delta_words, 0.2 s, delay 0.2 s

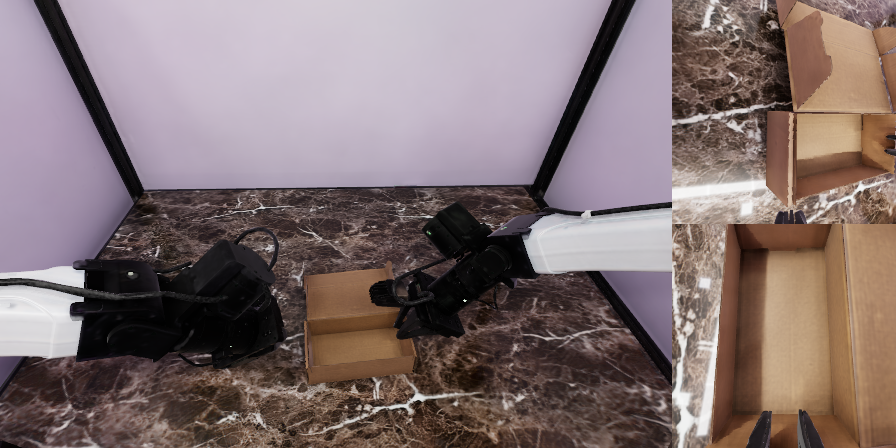R 105 517 330, -59 80 -6, -8 1 100, 17. L -93 465 288, 40 81 43, 87 -49 12, 0. Camera 580, -1 65 76, 100 1 0

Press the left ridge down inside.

R left 27 up 3 near 3 tipaway 1 tipright 13 open 40 L right 0
